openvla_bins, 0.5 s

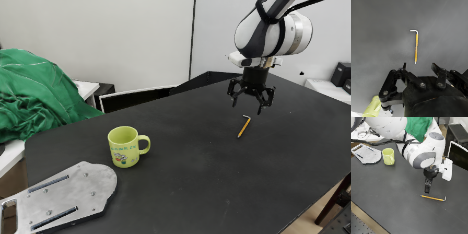R 248 -25 751, -3 83 55, 84 32 -43, 84. Camera 492, 3 -83 -56

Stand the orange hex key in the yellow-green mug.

124 162 143 129 128 129 74
